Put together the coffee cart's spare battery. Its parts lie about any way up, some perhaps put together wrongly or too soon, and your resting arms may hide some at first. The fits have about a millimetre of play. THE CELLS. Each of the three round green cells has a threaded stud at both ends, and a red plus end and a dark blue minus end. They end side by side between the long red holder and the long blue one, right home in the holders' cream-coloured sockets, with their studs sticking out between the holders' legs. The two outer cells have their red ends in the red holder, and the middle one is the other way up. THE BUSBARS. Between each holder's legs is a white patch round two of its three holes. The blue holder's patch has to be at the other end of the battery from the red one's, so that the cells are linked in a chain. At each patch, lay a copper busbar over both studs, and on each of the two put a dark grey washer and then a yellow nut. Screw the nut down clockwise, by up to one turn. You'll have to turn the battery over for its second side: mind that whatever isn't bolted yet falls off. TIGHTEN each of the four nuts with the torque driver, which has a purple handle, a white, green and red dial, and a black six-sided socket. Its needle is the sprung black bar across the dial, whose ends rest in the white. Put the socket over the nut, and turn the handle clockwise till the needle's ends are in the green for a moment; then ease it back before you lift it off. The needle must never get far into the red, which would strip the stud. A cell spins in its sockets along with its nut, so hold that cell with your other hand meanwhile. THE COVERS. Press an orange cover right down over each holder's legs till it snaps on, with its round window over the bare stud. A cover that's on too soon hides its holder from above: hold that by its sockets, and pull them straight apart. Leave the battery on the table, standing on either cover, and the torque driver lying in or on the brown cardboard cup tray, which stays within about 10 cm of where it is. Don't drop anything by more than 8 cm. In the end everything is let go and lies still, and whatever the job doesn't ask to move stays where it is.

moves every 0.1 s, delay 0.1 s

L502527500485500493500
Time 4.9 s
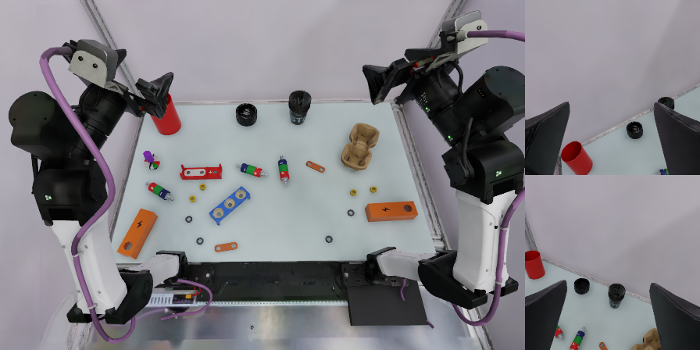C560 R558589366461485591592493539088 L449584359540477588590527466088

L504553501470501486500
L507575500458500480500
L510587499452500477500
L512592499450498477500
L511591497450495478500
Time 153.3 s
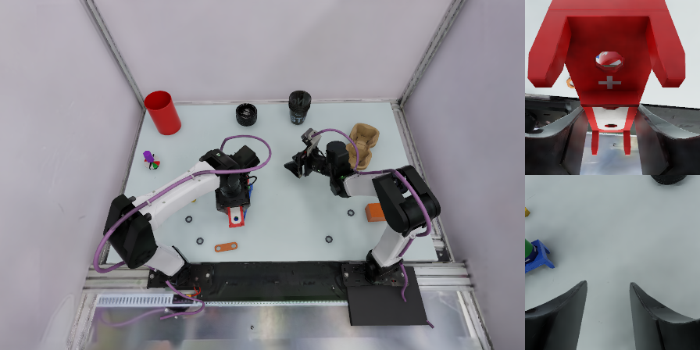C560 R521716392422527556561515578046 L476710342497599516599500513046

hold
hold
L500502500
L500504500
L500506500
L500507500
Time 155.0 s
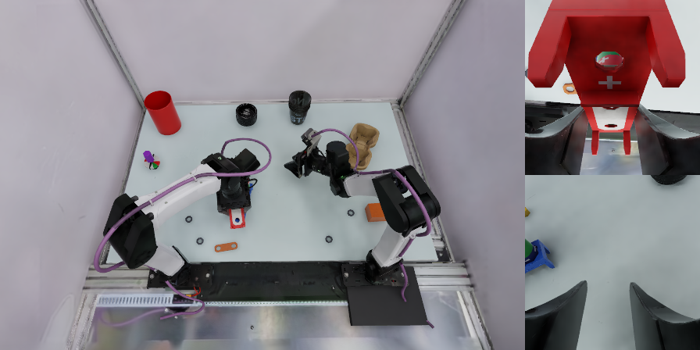C560 R521716392422527556561515578046 L477714343498598517599499513046

L498512499
L498515498
L497517497497500503490
L497518497497500503490
L496518496496500504490
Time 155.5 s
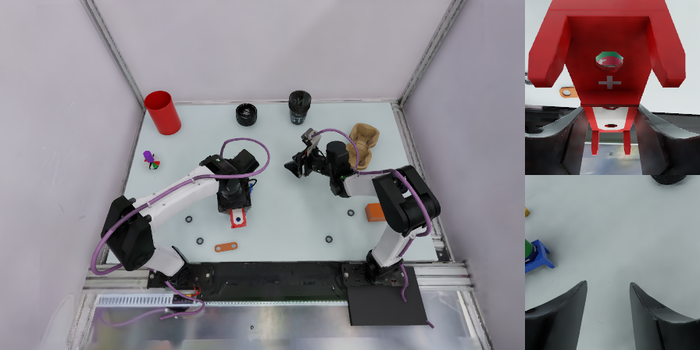C560 R521716392422527556561515578046 L477714343501598520599497513046

L496518496496500504490
L495518495495500505490
L494518494494500505490
L494518494494500506490
L494518494494500506490
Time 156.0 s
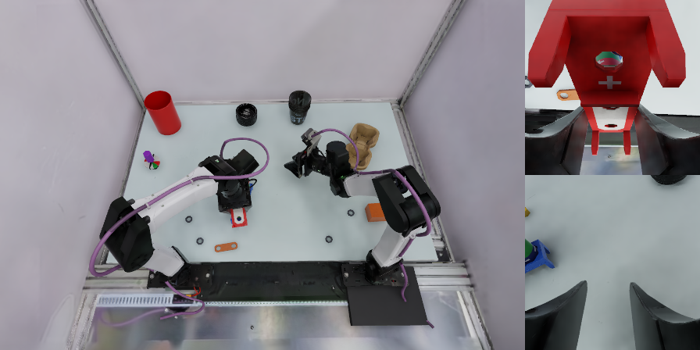C560 R521716392422527556561515578046 L478714344502598521599495513046

L494518494494500506490
L494518494494500506490
L493518493494500506490
L492518492494500506490
L491518491494500506490
L490518490494500506490
L489519490494500506490
L488519489494500506490
L488518489493500507490
L487519488493500507490
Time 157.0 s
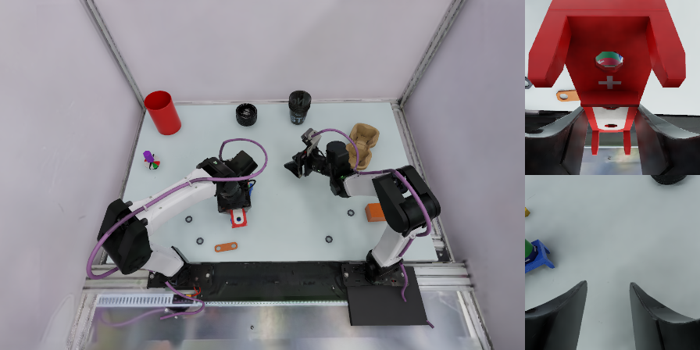C560 R521716392422527556561515578046 L478714344504597523599493513046

L488518489493500507490
L488518489493500507490
L489518490492500507490
L489518490492500508490
L489518490492500508490
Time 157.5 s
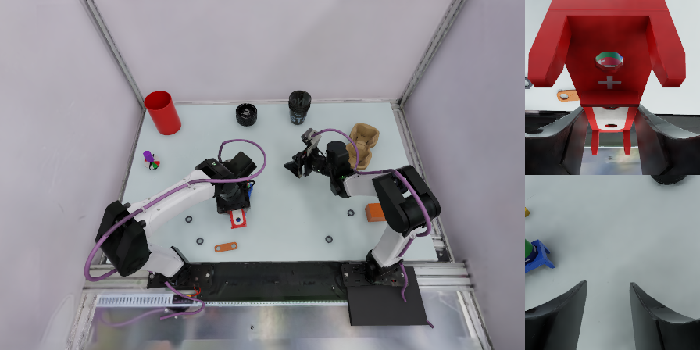C560 R521716392422527556561515578046 L477714343504597523599493513046

L489518490492500508490
L489518490492500508490
L489518490492500508490
L488518490492500507490
L487518490492500507490
L486519489492500508490
L486519488492500508490
L486519488492500508490
L486519488492500508490
L486519488492500508490
L486519488492500508490
L486519488491500508490
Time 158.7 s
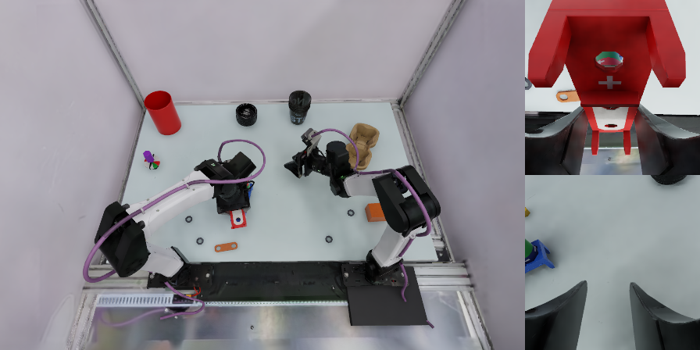C560 R521716392422527556561515578046 L477714343505597524599492513046

L486519488491500508490
L486519488491500509490
L486519488491500509490
L485519487491500509490
L485519486491500509490
L485520485491500509490
L484520484491500509490
L484520485491500509490
L484520485491500509490
L484520485491500509490
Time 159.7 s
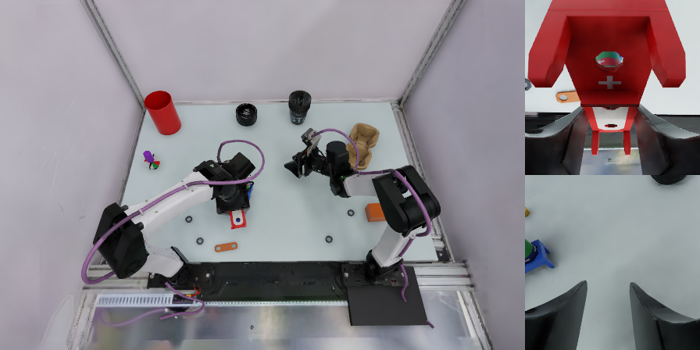C560 R521716392422527556561515578046 L477714343505597525599491513046

L484520485491500509490
L484520485490500509490
L485520486490500510490
L485520486490500510490
L485520486490500510490
L484520486490500510490
L484521486490500510490
L484521486490500510490
L484521486490500510490
L484521486490500510490
L484521485490500510490
L484521486490500510490
L484521486490500510490
L484521486490500510490
L484521485490500510490
L484516485489500510490
L483512485489500511490
L485507486489500511490
L487503488489500511490
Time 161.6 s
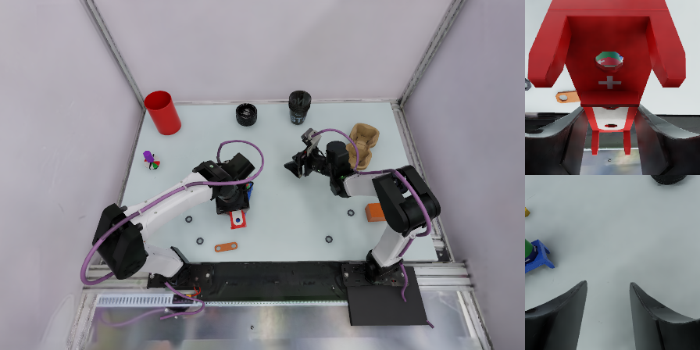C560 R521716392422527556561515578046 L477714343505597525599491513046

L489499490490500510490
L491495492491500508490
L494491494493500506490
L497487497495500505490
L502484502497500502490
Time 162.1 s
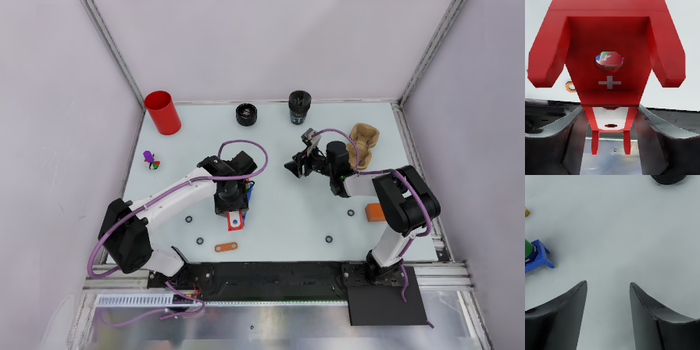C560 R521716392422527556561515578046 L475713341499598517599499514046

L506482506499500501490
L505488505
L503492503
L500497500
L500497500
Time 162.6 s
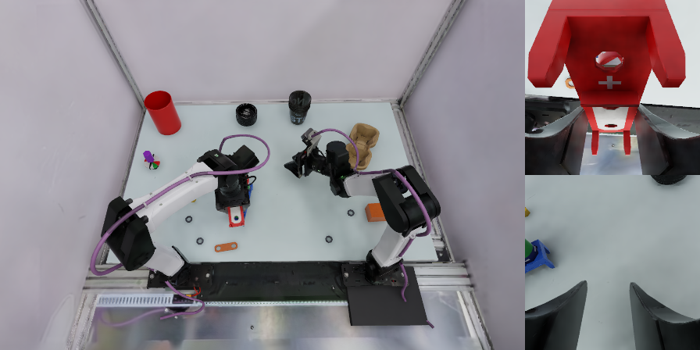C560 R521716392422527556561515578046 L476709342499598518599499514046

L501497501
L501497501
L501497501
L501498501
hold
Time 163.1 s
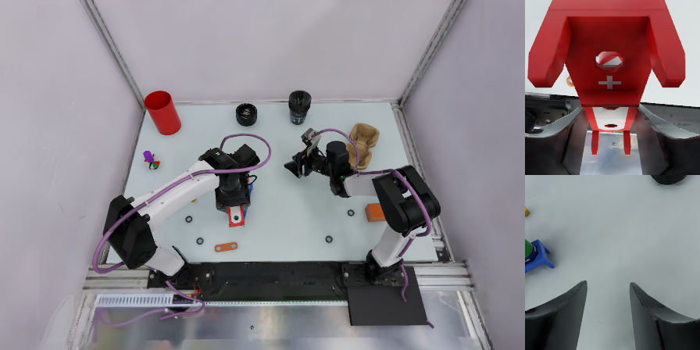C560 R521716392422527556561515578046 L476708342498599516599500514046

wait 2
L498500501
L497500501
L497500501
L497500501
L498503501
L498506501
L498508501
L498508501
L497508500
L497508500
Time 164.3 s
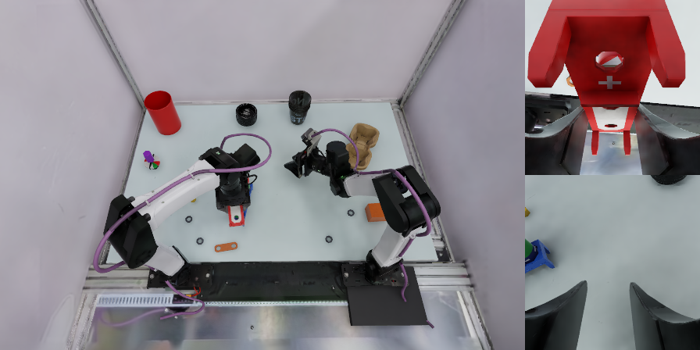C560 R521716392422527556561515578046 L476708342497599516599500514046

L497507500
L497507500
L497506500
L497505500
L499502501
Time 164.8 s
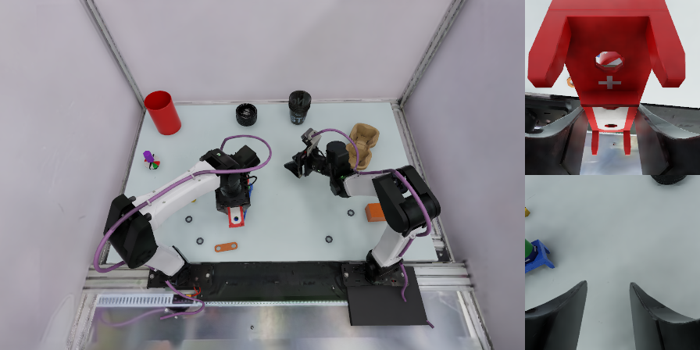C560 R521716392422527556561515578046 L476710342497599516599501514046

hold
hold
hold
hold
hold
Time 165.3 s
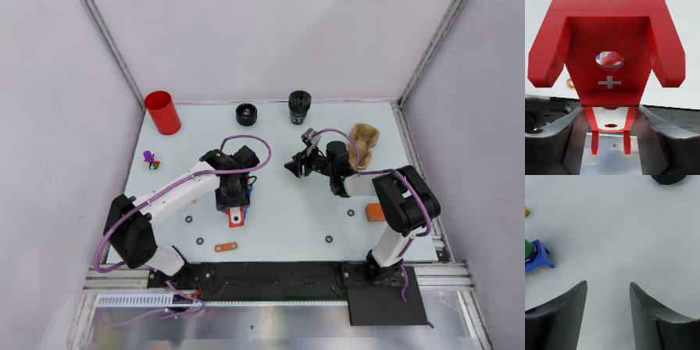C560 R521716392422527556561515578046 L476710343497599516599501513046

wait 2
L500501500
L500503500
L500505500
L500506500
L501507501
L501507501
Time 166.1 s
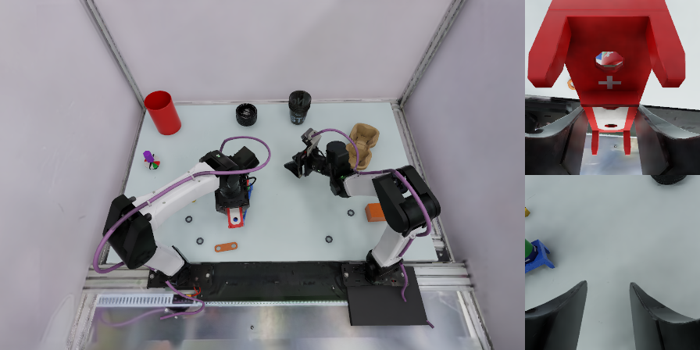C560 R521716392422527556561515578046 L475711342497599516599501513046

L501507501
L502505501
L502503502
L501503501
L501503500
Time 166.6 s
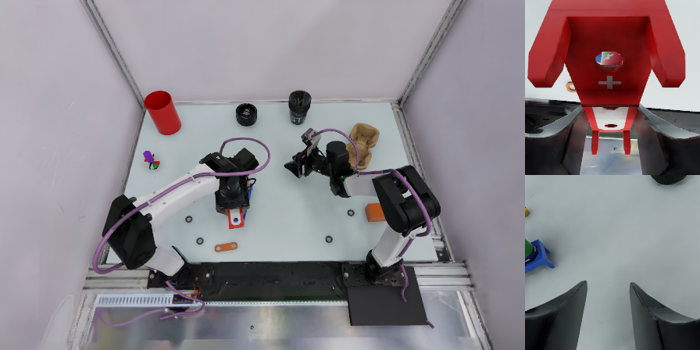C560 R521716392422527556561515578046 L476713342498599517599500513046

L500503500
L500503500
L500503500
L500503500
L500503500
L500503500
L501506500
L501509501
L501512501
L501515501
L501515501
L500518500
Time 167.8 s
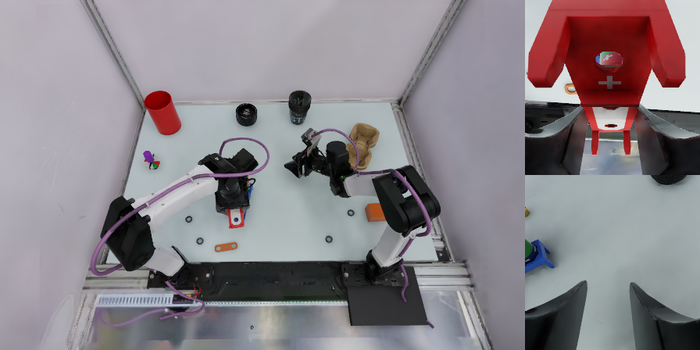C560 R521716392422527556561515578046 L476713343499598518599498513046

L499521499497500502490
L499521498497500503490
L499520498496500503490
L498519498496499504490
L497519496495499504490
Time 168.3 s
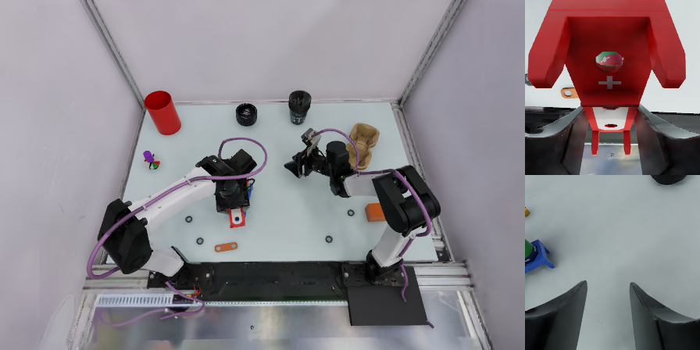C560 R521716392422527556561515578046 L476713343502598521599495513046

L495519494494500505490
L495519494494500505490
L495519494494500505490
L495519494494500505490
L495519494494499505490
L493514492493499506490
L491509490492500507490
L492504490493500507490
L492499491493500507490
L492494491493499506490
L492492491493500506490
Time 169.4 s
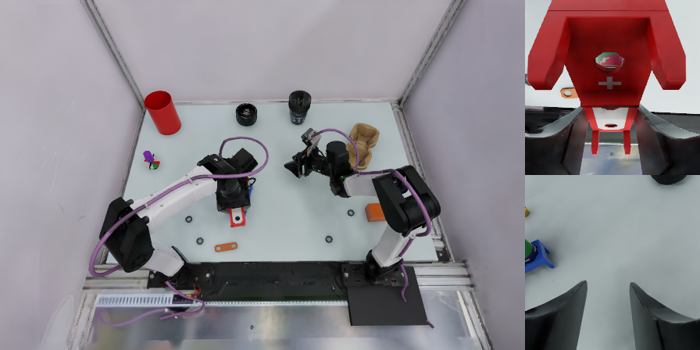C560 R521716392422527556561515578046 L477713344501598520599496513046

L495487494496500504490
L500481500498500501490
L503482502
L503484503
L502488501
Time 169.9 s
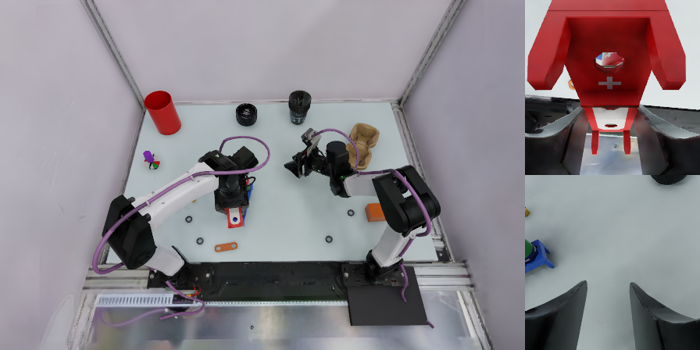C560 R521716392422527556561515578046 L475711342497599516599501513046

L501491499
L502490500
L503490501
L503491501
L502495500
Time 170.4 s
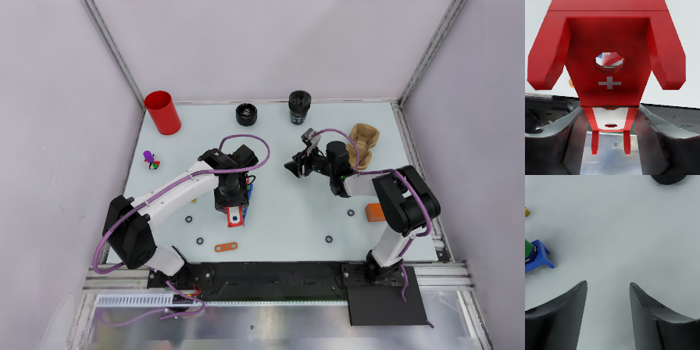C560 R521716392422527556561515578046 L475709343497599516599501513046

L501498498
hold
hold
hold
hold
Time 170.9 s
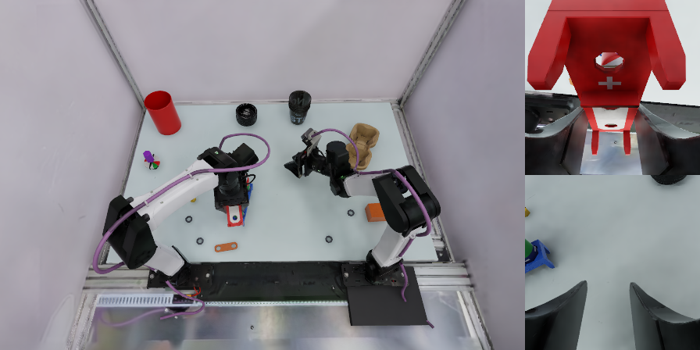C560 R521716392422527556561515578046 L475708342497599516599501513046

hold
R488488481507491504510 L498493497499500501490
R477476462513483507510 L495486494498500502490
R467471438517475509522 L498480496497505501490
R460465422520471511516 L500479498495509500490
R460464420520471511523 L501488503491512500490
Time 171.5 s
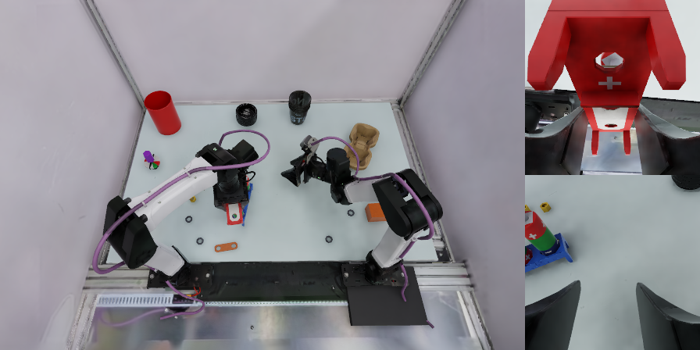C560 R517714382415521548551513585064 L476703342498599515599500512046

R465469425518473510513 L499498508488514501490
R474478441514479507514 L497506511485514502490
R481485454510484505506 L497508511485514503490
R489490472507490503500 L498506510485515502490
R495493484505494502500 L498504509485515501490
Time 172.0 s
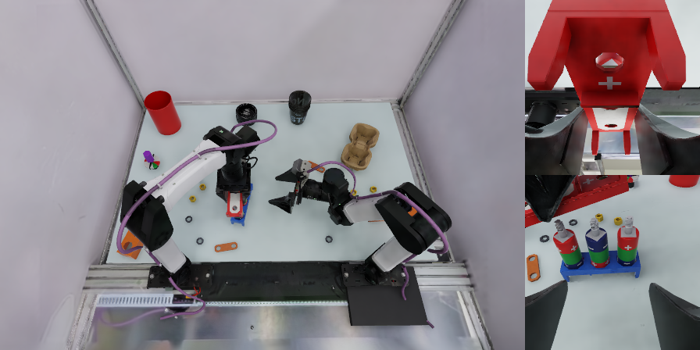C560 R506707359404508525525505597087 L477703347498600504600502499046

R498494492504497502500 L498504510485514501490
R499495493504498501500 L498505512486513501490
R500496494503498501500 L499507510489510501490
R500497493503498501500 L499508508492506500490
R499497494502498501500 L498504502495503500490
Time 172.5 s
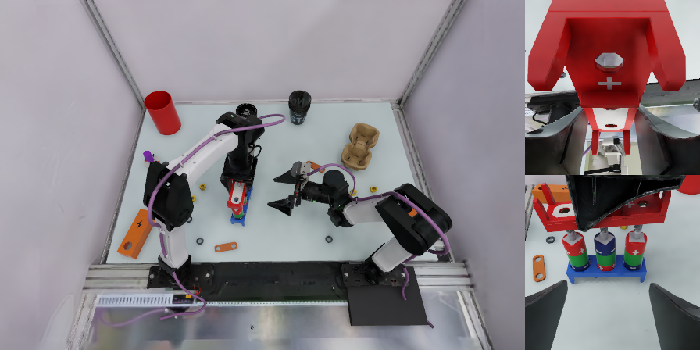C560 R505706356403506522522502598087 L479706356496599489599502484046

R499498496 L497500498497501500490
R499498498 L497498497
L496498496
L497498496
L497498496
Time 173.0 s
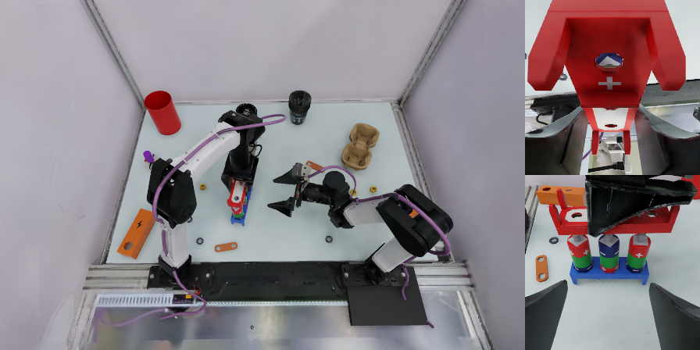C560 R504705355402505520520501598087 L479707356496599487598502482046

L497499497
L497499498
L498499499
hold
hold
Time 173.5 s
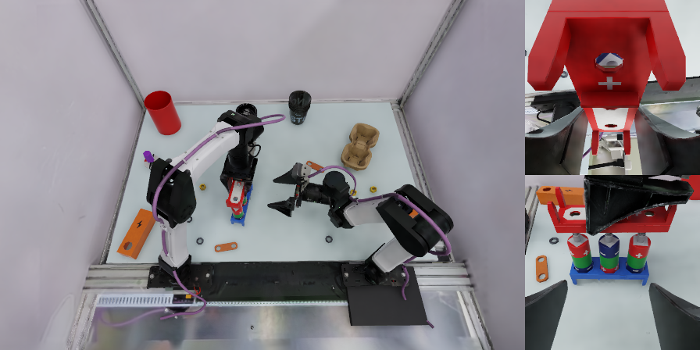C560 R504705355402504520520500598087 L478707356496599486598502482046

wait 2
L500500497499501499490
L500500494
L500500495
L500500495
L500503496
L500506497
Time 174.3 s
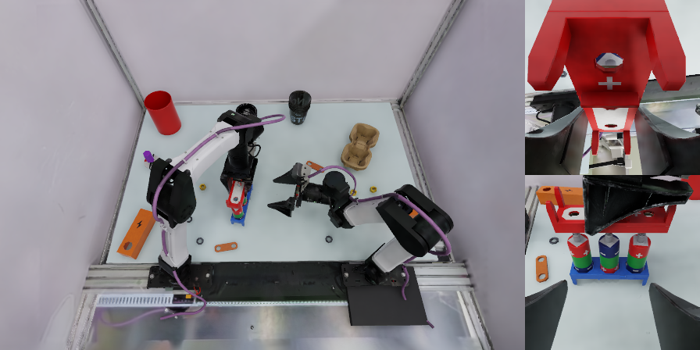C560 R504705355402504520520501598087 L478707356497599485598501482046

L500506497
L500508497
L500509497
L500512497
L501510498
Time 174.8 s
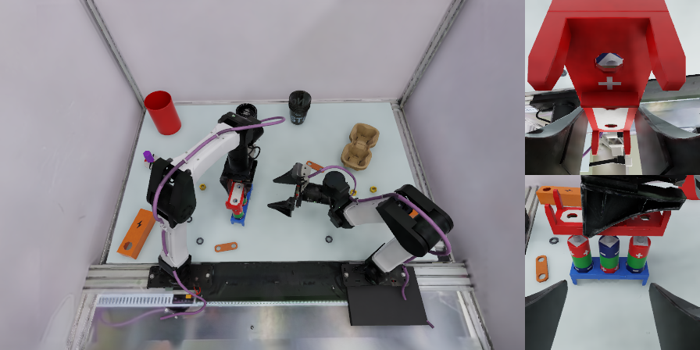C560 R504705355402504520520501598087 L478709354496598483598501482046

L502506500
L502503500
L502502500
L501502499
L501501499
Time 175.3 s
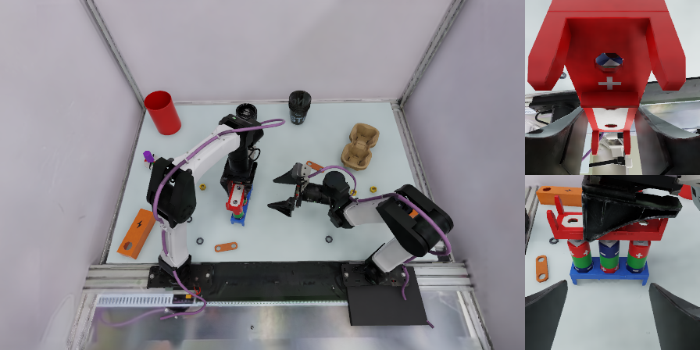C560 R504705355402504520520501598087 L478710354496598483598501482046

hold
hold
hold
hold
hold
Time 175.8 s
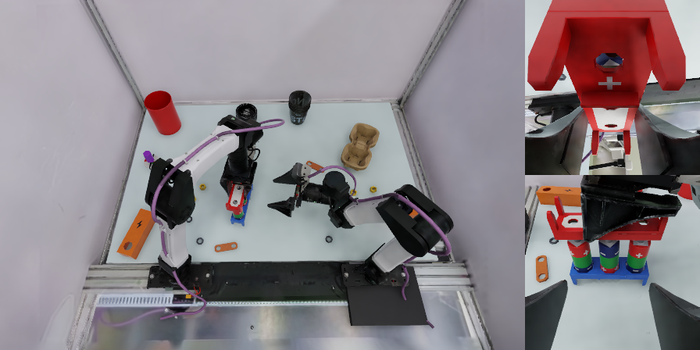C560 R504705355402504520520501598087 L478710354496599484598501482046

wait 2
L501501500
hold
L501503500
L501506501
L501508500
L501509500
L501509500
L501510501
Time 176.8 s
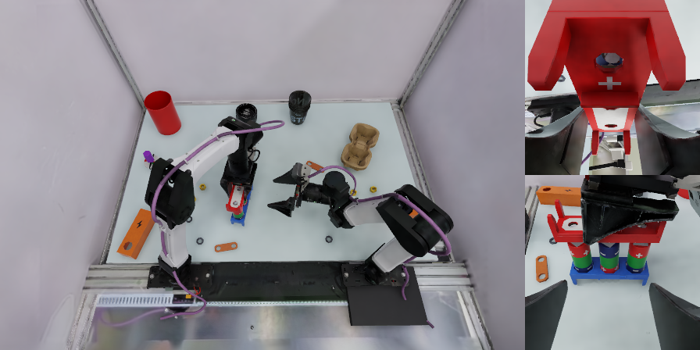C560 R504705355402504520520501598087 L478712354497599484598500482046

L500509501
L500509502
L500509503
L500509503
L500509503
L500509503
L500509503
L500509503
L500505502500501502490
L499501500500501503490
L500498501500501503490
L501495501501502503490
L501495501
L502495501
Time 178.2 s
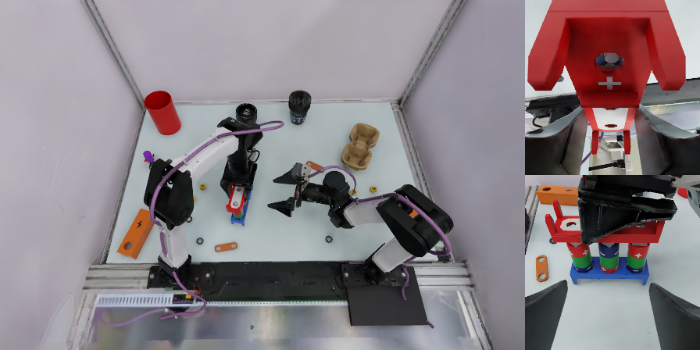C560 R504705355402505520520501598087 L478712354498599484598499482046

L501496502
L501496502
L501496502
L501496502
L500497502
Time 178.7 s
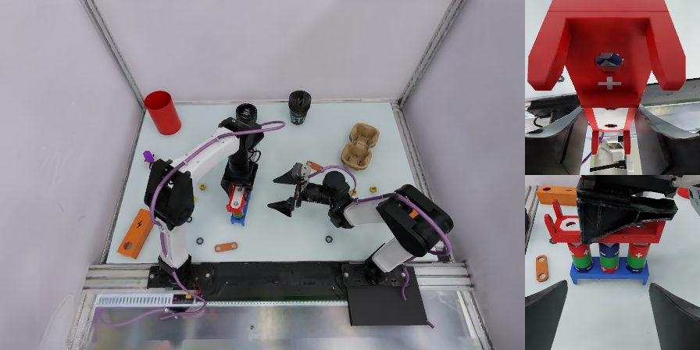C560 R504705355402505520520501598087 L478711354497599485598500480046

hold
L498501500
hold
hold
hold
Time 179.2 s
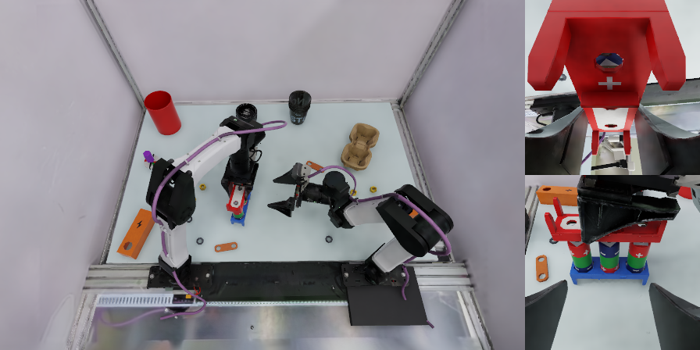C560 R504705355402505520520501598087 L478711354495599485598502480046

hold
L500500502500499499490
L500500502
L500500502
hold
hold
hold
L499501502499499498490
L499502502
L498502502
L499501502
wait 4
